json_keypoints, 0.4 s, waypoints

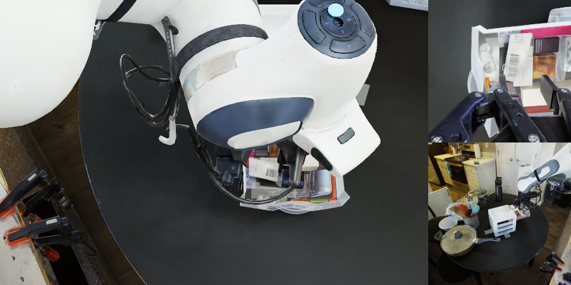R 551 -118 182, -2 -2 -100, 57 82 -2, 43. Camera 344 -279 916, 16 30 -94, 88 -48 0
{"arm": {"points": [553.2, -115.9, 301.5, 533.3, -144.3, 182.3, 569.4, -92.1, 180.8]}}

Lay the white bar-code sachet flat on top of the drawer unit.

{"arm": {"points": [538.0, -115.0, 301.5, 515.8, -138.8, 181.7, 558.5, -91.5, 181.3]}}
